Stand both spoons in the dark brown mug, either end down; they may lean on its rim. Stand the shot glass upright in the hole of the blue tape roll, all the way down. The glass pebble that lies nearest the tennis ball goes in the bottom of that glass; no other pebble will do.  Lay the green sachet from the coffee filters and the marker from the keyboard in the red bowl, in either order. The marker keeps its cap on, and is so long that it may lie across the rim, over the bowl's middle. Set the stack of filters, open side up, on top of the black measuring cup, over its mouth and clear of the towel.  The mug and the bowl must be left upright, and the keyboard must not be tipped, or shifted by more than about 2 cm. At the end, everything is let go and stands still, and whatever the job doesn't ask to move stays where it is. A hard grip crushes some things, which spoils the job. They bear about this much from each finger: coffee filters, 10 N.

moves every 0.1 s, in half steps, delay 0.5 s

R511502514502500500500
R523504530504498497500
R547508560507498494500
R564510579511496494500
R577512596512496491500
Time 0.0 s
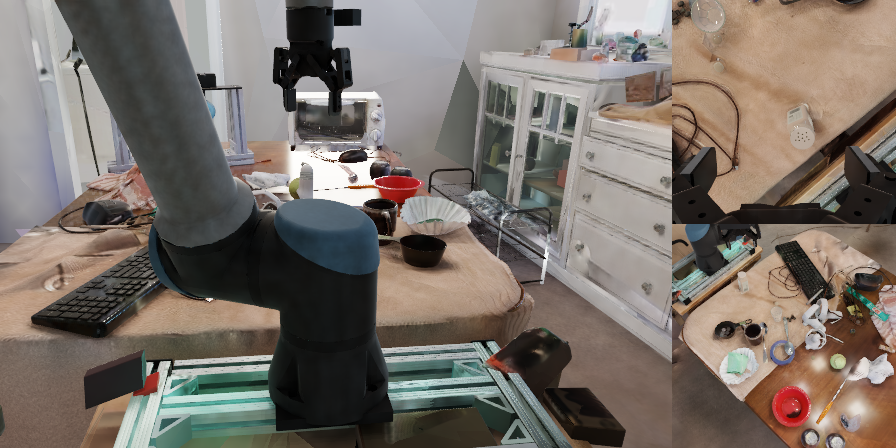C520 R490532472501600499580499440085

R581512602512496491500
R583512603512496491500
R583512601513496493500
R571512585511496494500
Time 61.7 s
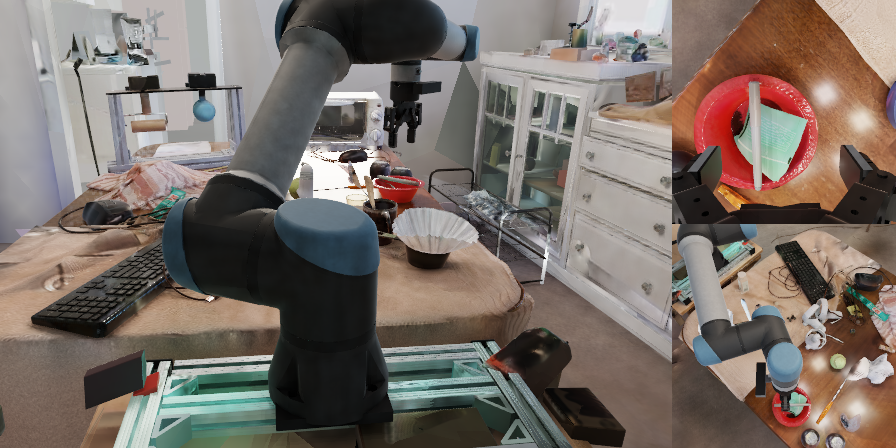C520 R544568591499600500435499424081

hold
hold
hold
hold
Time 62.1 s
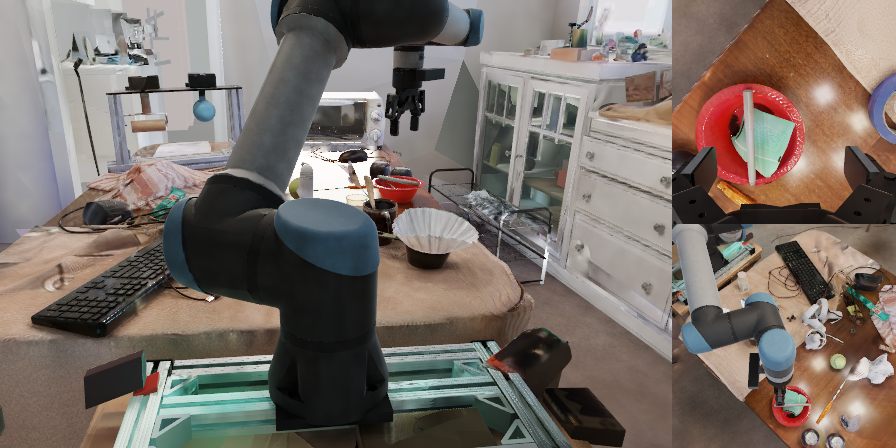C520 R545561587499600501435500424084

hold
hold
hold
hold
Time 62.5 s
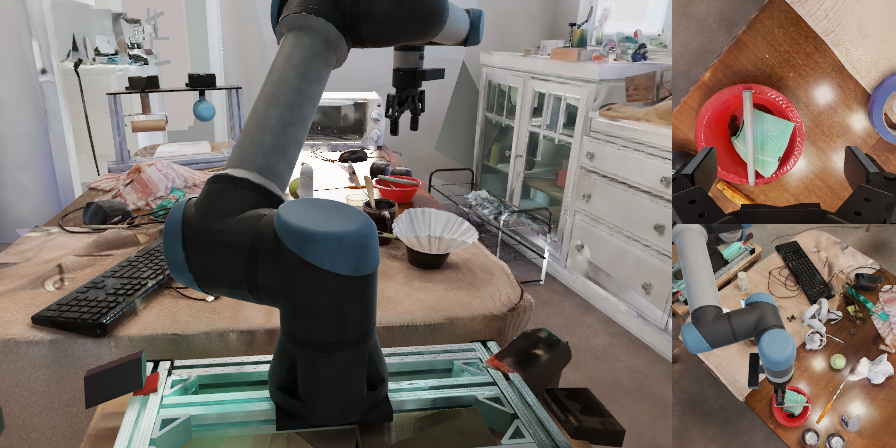C520 R545561587499600500435500424084

hold
hold
hold
hold
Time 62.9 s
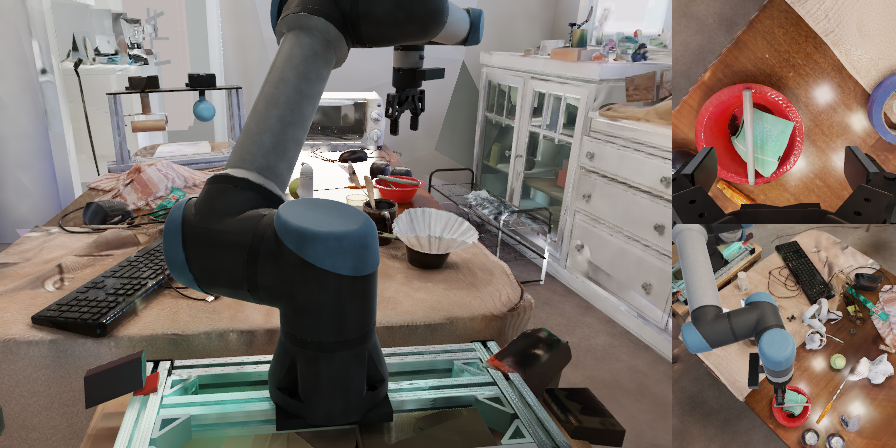C520 R545561587499600501435500424084

done
